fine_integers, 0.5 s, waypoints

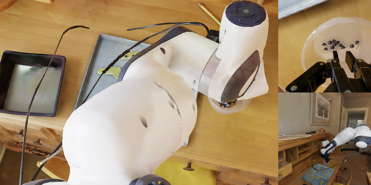R 648 -239 23, -8 -20 -98, 88 -47 2, 16. Camera 323 -14 843, 36 3 -93, 8 -100 0
64762,-23876,2299,25741,15434,-2619,1617

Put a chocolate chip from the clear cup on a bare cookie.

65352,-23463,1911,25652,15419,-2635,1644
